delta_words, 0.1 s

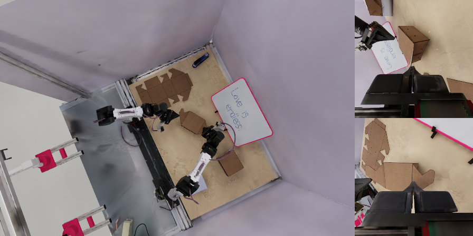R 194 1383 54, -1 70 72, 80 44 -41, 0. L 0 1370 136, 73 58 -36, -57 81 14, 0. Camera 1490, 0 100 9, 100 0 0

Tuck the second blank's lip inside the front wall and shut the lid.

R right 9 up 4 near 1 tipaway 2 ccw 2 tipleft 1 L right 3 up 4 away 3 tipaway 1 tipright 1
